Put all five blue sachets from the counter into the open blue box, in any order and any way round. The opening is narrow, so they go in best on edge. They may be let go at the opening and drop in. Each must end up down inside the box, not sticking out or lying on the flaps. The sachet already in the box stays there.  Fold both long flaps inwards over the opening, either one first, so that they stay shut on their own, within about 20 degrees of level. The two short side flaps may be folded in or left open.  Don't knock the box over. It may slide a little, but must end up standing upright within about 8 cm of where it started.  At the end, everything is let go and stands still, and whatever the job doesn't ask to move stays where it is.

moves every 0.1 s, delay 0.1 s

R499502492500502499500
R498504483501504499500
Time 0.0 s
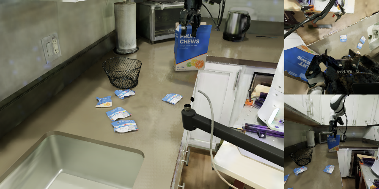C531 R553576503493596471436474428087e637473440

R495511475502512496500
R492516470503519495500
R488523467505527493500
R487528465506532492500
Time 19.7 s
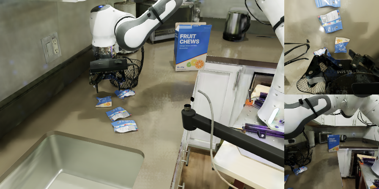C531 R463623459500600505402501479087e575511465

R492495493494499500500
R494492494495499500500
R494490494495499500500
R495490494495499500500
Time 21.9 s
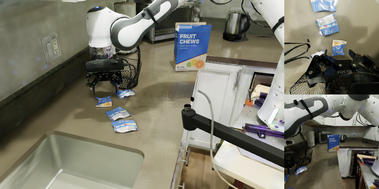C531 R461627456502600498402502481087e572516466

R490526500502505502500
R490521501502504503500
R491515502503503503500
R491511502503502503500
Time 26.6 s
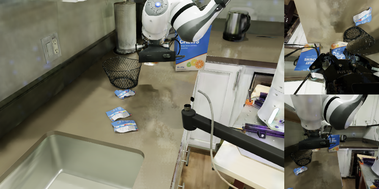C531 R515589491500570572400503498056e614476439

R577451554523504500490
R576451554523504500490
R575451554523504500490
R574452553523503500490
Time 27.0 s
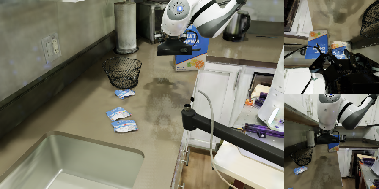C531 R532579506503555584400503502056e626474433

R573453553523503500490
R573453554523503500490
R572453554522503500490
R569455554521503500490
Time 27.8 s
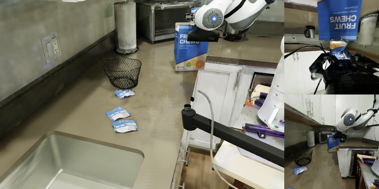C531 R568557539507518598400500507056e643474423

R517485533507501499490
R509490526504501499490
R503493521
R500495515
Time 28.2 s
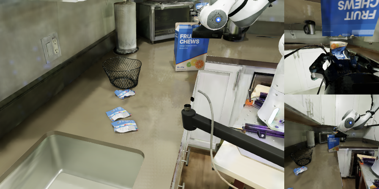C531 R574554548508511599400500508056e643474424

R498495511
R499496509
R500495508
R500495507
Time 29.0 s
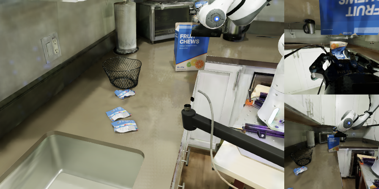C531 R574553551508511599400500508056e642473425

hold
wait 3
R499505500
R497510500500499500490
R497520500
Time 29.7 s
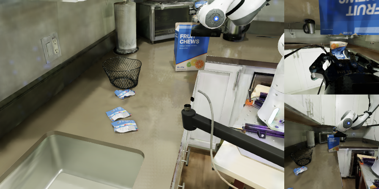C531 R574554551508511599400501508056e640473427

R498528500
R499529500
R500527499
R500518499
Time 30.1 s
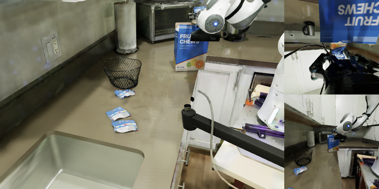C531 R573560552507512599400501507056e637473430

R499509498
R498502497503499501532
R498498497503499502532
R498497496503500502532
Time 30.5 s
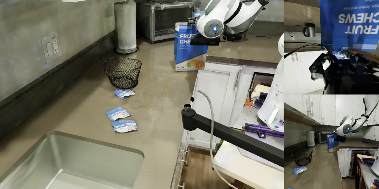C531 R573564552507512599400501507062e635473433

R499498496502500501525
R499500496501500501517
R501501497501500500508
R502502497
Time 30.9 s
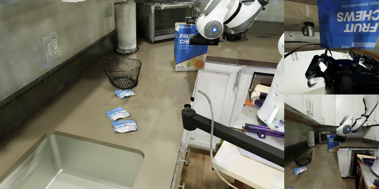C531 R573563552507510599400500507087e634473433

R502501498
hold
hold
hold
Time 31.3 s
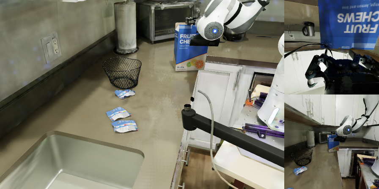C531 R573564551507510599400500507087e635473433

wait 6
R500498494
R500497489
R498497477498500498500
R497497467496500496500
R486502451490499489493
R476506440485497482493
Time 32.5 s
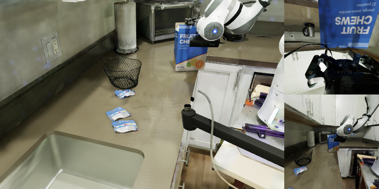C531 R571564544507513599400503507086e637473430

R464514435480494476490
R456520435477491473495
R452525438475489471493
R448527442473488471500
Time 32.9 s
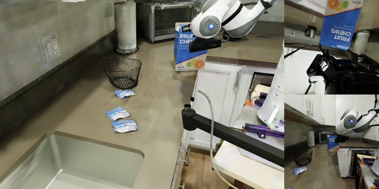C531 R562569526507527596403525500076e640473426

R444529444472486471500
R441531445472484472500
R439534446472482473500
R438536446472480473500
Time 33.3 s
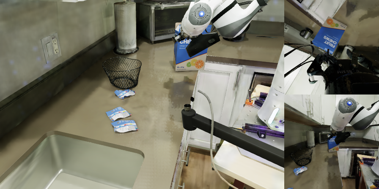C531 R548576508506549587415548479073e638473427

R438536447472479475500
R437536447472477476500
R436535446472476478500
R435534446473475479500
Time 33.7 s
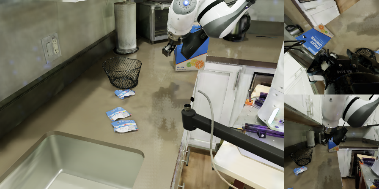C531 R532587489505571571440559446073e628473432

R435534445473473481500
R434534445473472483500
R434534445473471485500
R433534445473470486500
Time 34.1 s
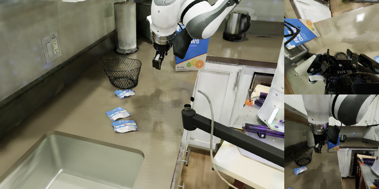C531 R519595474504584554465552422073e618475436

R433534445473469489500
R432534445473469491500
R432534446474468493500
R431533446474468495500
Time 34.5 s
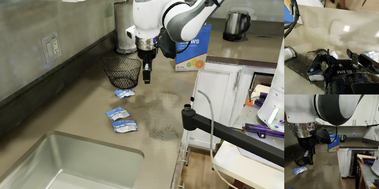C531 R502606454503595530502530405073e603481441

R435531451476471497500
R439529457477473499500
R447527468481479501500
R454524476484483503500
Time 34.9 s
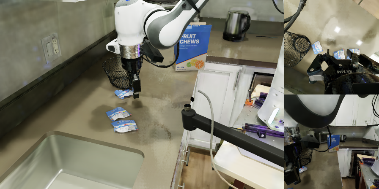C531 R491614441504599513528511405073e591487445

R464519485488489504500
R471514491491493504500
R478506497494496504500
R481501500495498504500
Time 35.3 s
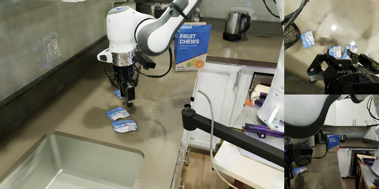C531 R484621435503600504539502408073e584494449

R483497501496499504500
R485496502496500504500
R486496502497500504500
R486497503497500504500
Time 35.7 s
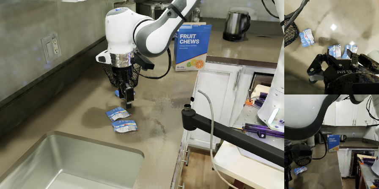C531 R483621434503600503540501408073e583495449

R488498503497500503500
R492499502
R496500500
hold
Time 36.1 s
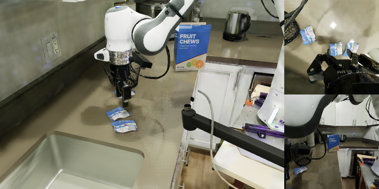C531 R480620436500600500540500408073e583495450

hold
hold
hold
hold
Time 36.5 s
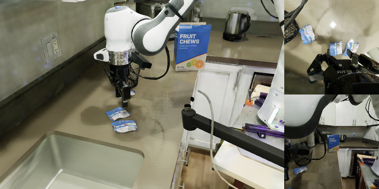C531 R480620435500600500540500408073e583495451

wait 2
R497504500501499500500
R494508499501498500500
R490518498500494500500
R487528497500491500500
R488533499501492500500
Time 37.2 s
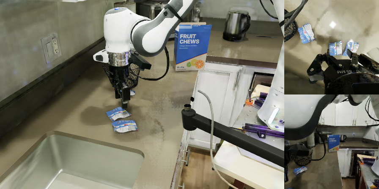C531 R479622434500600499542499409073e581497451

R490535501502494500500
R492530503503496500500
R493524504503497501500
R494516504503498501500
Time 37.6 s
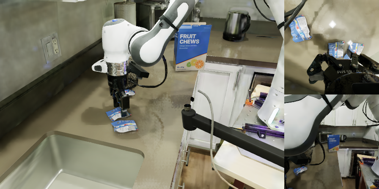C531 R478631433501600497546497411073e577502452

R495510505503498501500
R495506505503498501500
R496504505503498501500
R496503505503498501500
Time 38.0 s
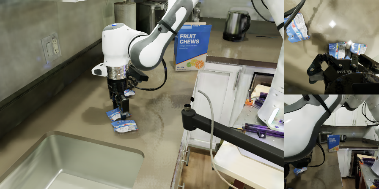C531 R477634433501600497547497412073e575504453

R497503505503498501500
R497502505503498501500
R497503505503499501500
R497502504503499501500
R498502502
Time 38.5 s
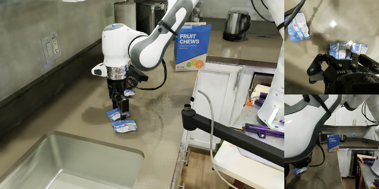C531 R477634434500600498548498412073e575504452

hold
hold
hold
hold
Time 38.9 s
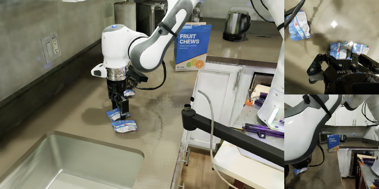C531 R477635434500600500549500413073e575504452

hold
hold
hold
R500500500500500500460
R500500500500500500460
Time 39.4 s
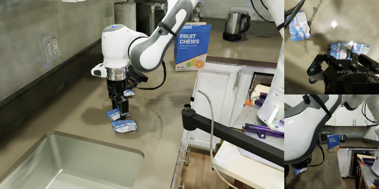C531 R477635434500600500548500412072e575504452

R500500500500500500460
R502502501500500499460
R503502501500500499460
R503502501500500499460
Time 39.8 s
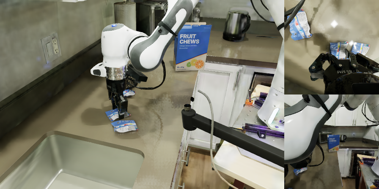C531 R476634434499600500548500412058e575504452

R503502501500500499460
R503502501
R503502501
R503502501
R503502501
R504493502
R505483503501502499490
R511467511504507499490
R518451519508512499490
R531439534514520500490
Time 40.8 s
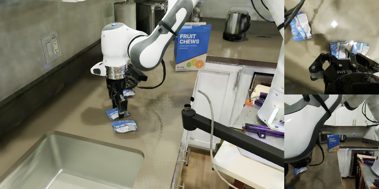C531 R476632435499600501545501411058e576502451

R544434545520526501490
R554435552523531503490
R560439554525533504490
R563442554525533507490
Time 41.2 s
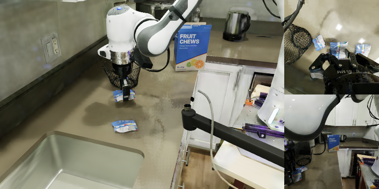C531 R484618449501598519520518404058e586492447

R564445554525533509490
R564448554525532511490
R563449554525531513490
R562451554525530515490
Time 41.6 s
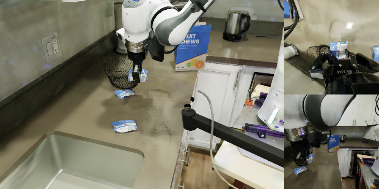C531 R500603469503589546482545413058e601482441

R562452553525529517490
R561453552525528519490
R561453551525527521490
R560453551525525523490
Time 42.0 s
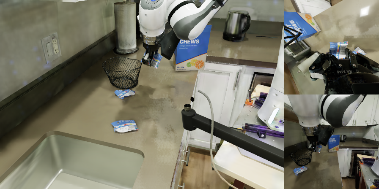C531 R514591487504575566449559437058e613477439

R560453551525524524490
R560453553525522525490
R560453554525521526490
R560453556525518528490
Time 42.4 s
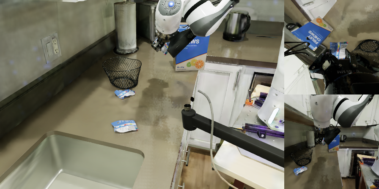C531 R529579505505557582423555467058e624474437

R560454556525517529490
R560454556526515530490
R559454556526513530490
R557456557525511530490
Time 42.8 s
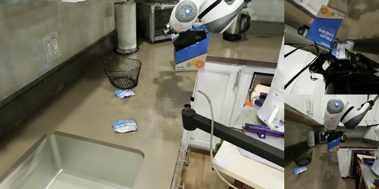C531 R542568521505538592408537490058e632473435

R555458558525509530490
R546465552520507524490
R536473546516505518490
R524480537510503512490
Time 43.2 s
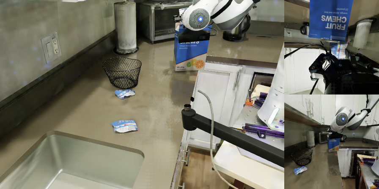C531 R556557541506516599400507505058e637473434

R515485532507502507490
R509490523504501504490
R503494518502501502490
R500496512
